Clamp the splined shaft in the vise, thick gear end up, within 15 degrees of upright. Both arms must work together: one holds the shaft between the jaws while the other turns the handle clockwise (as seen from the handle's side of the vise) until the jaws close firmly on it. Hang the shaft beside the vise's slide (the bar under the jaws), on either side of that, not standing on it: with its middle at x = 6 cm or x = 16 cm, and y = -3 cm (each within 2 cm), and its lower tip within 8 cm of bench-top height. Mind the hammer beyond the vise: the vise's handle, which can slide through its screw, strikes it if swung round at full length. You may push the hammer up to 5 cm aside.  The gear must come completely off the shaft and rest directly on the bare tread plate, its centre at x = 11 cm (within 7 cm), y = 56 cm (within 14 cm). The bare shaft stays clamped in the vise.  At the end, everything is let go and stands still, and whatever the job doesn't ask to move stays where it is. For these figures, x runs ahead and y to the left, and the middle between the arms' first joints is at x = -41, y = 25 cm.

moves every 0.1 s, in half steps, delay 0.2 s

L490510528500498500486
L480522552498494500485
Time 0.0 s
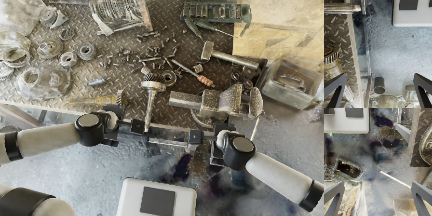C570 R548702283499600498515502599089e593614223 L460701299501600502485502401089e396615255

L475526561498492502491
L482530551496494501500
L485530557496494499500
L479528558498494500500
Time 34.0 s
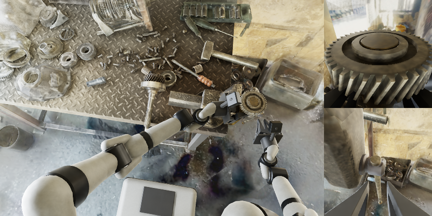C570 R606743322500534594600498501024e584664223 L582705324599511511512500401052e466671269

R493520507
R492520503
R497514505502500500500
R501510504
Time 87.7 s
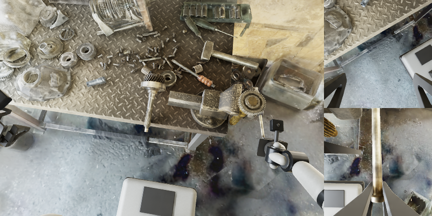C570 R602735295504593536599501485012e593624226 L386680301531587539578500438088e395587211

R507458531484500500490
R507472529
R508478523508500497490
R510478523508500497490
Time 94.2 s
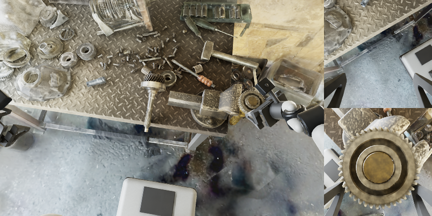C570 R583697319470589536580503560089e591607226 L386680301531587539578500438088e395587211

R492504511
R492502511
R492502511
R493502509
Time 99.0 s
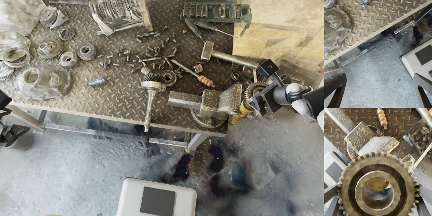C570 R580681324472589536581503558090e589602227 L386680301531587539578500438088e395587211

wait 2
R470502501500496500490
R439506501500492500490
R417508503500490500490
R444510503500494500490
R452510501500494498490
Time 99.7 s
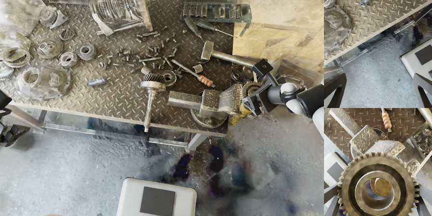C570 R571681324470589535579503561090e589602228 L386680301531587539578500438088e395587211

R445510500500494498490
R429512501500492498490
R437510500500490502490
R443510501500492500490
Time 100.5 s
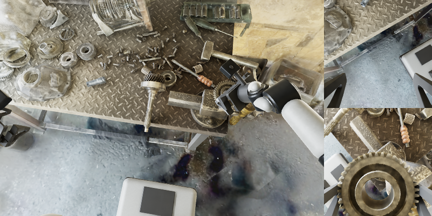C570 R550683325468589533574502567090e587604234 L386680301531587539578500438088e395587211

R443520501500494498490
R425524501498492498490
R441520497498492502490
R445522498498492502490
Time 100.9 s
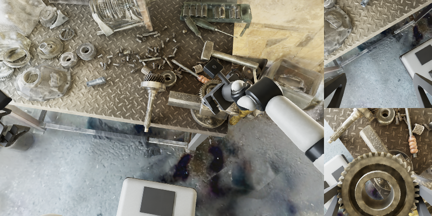C570 R538684326467589532571501571090e585606239 L386680301531587539578500438088e395587211

R444526505500494500490
R422530506500492500490
R441522499498494500490
R446522502498494500490
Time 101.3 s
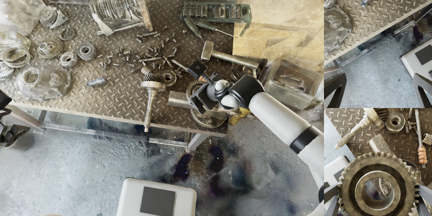C570 R527687327465589531567501574090e582610245 L386680301531587539578500438088e395587211

R445526509500496498490
R427532509500492500490
R443522501498494502490e482536527
R446524502500494502490e480538527
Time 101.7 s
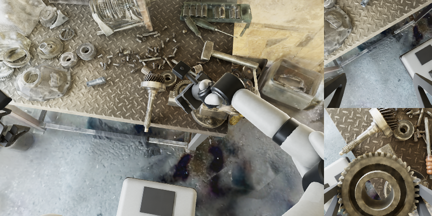C570 R517690329465589529565501576090e577614251 L386680301531587539578500438088e395587211

R445532511502496498490
R427540509500492500490
R444526503500492500490
R448526504500494500490
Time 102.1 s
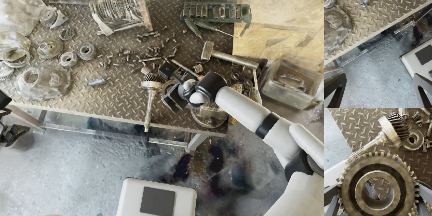C570 R506694331463589528562502578090e572620257 L386680301531587539578500438088e395587211

R445536511502496498490
R429544513500494500490
R447530500500494500490
R445528500500492500490
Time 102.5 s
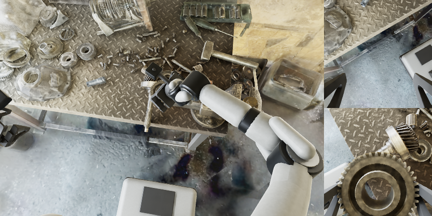C570 R497699334463589527560501580090e566625263 L386680301531587539578500438088e395587211

R442538507500494500490
R429550509500492500490
R445536498498494502490
R441532499500492502490
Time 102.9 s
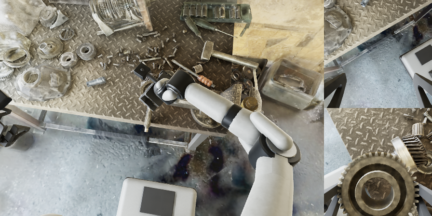C570 R488705336463589527558500581090e558629267 L386680301531587539578500438088e395587211

R440540507500494500490
R431552509500494500490
R447536496498494502490
R444536494500492502490
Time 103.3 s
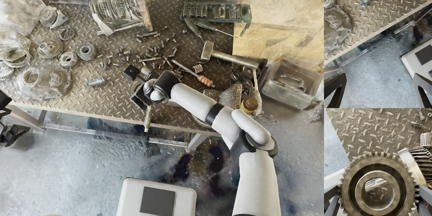C570 R479711339463589526557500582090e549634270 L386680301531587539578500438088e395587211

R444548505502492502490
R436562506500494500490
R452544491498494500490
R454544491500494502490e461532498
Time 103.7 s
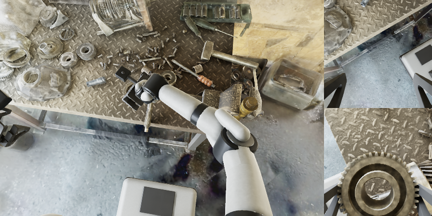C570 R472719341462589525555500584090e540638272 L386680301531587539578500438088e395587211

R456554501503494504490
R456574501
R462578492
R462566492
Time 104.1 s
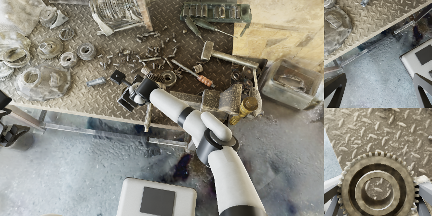C570 R467729343461589525554499584090e530643272 L386680301531587539578500438088e395587211

R459548496501494504490
R461538494500494502490
R464528491
R468522491
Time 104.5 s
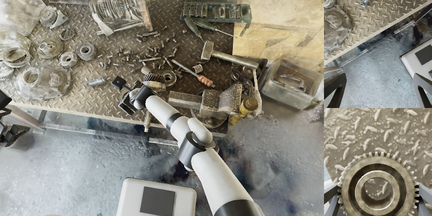C570 R465741344462589525554499584090e520647271 L386680301531587539578500438088e395587211

R470518490501496504490e479514495
R472518490e489520496
R476518490
R478512489
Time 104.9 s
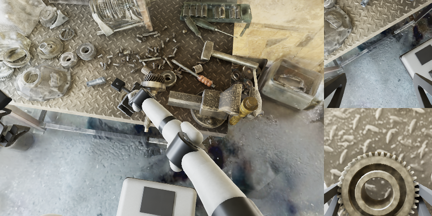C570 R463745344461589525554500584090e515648271 L386680301531587539578500438088e395587211

R478508489
R479508493
R479508493
R476508492
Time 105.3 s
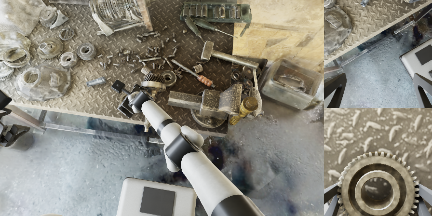C570 R464747344461589524554500584090e514650270 L386680301531587539578500438088e395587211

R475502494e501522492
R477500493e501516494
R483500493
R489500496
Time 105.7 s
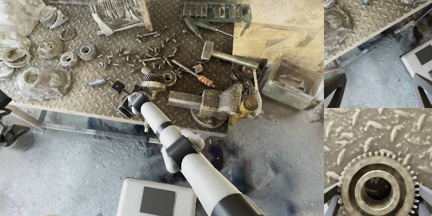C570 R462748343460589524553501585090e515653270 L386680301531587539578500438088e395587211

R489500496
R490498498
R488498498
R490498498
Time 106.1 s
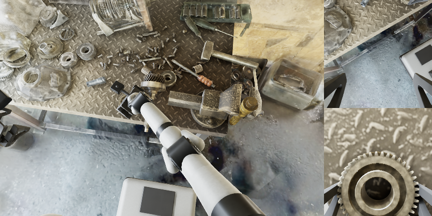C570 R462749343461589524553501585090e515653269 L386680301531587539578500438088e395587211

R491498497
R496498499
hold
hold
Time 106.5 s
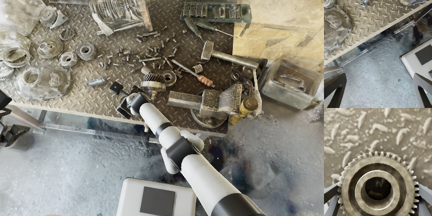C570 R461749342460589523552501585090e515654269 L386680301531587539578500438088e395587211

hold
R498498502502500500514
hold
hold
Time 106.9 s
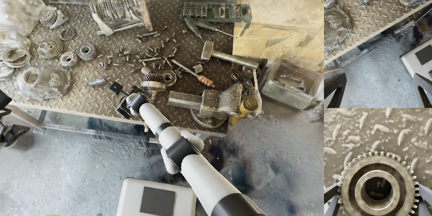C570 R460749342460589523552501585090e514654269 L386680301531587539578500438088e395587211

hold
hold
R508498499
R514496498
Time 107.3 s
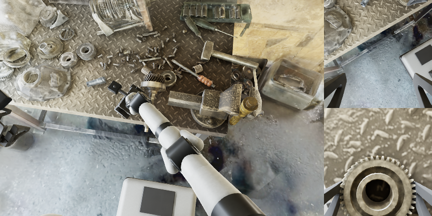C570 R459747344459588525552500586090e515653269 L386680301531587539578500438088e395587211

R514482500
R518474497
R529452489e575508501
R542434483e597508499
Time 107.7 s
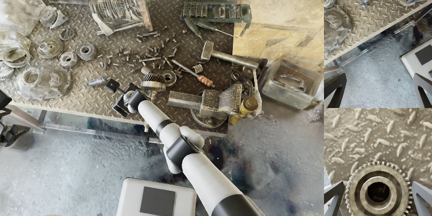C570 R457741343457587525551501586090e519651270 L386680301531587539578500438088e395587211

R556436469
R567446459497502494500
R571454449497502494500
R567450447497504494500
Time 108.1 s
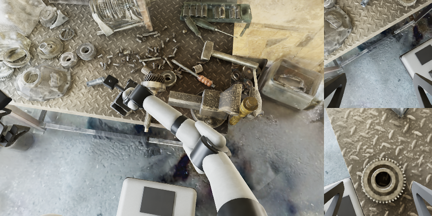C570 R461725337457587524551501586090e534651269 L386680301531587539578500438088e395587211

R548476468497504494500
R531502491
R520514501
R516512502
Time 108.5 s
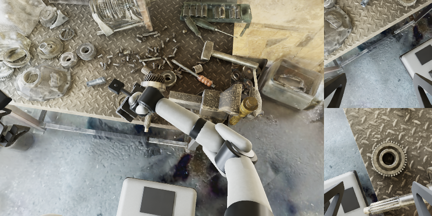C570 R467717330458587524551500586090e546651267 L386680301531587539578500438088e395587211

R510510500
R504506499
hold
hold
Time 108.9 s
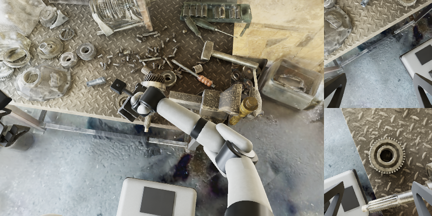C570 R469719331459588524552500586090e546651267 L386680301531587539578500438088e395587211

hold
hold
hold
hold
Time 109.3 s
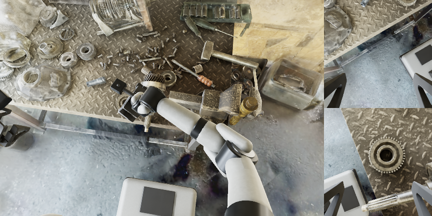C570 R469719331459588524552500586090e546651267 L386680301531587539578500438088e395587211

hold
hold
hold
hold
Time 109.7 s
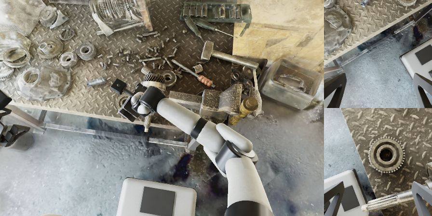C570 R469719331459588524552500586090e546651267 L386680301531587539578500438088e395587211

hold
hold
hold
hold
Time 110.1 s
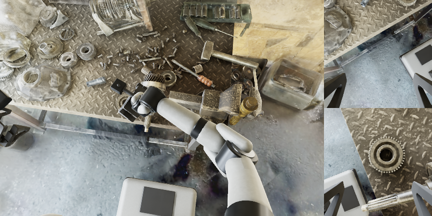C570 R469719331459588524552500586090e546651267 L386680301531587539578500438088e395587211

done
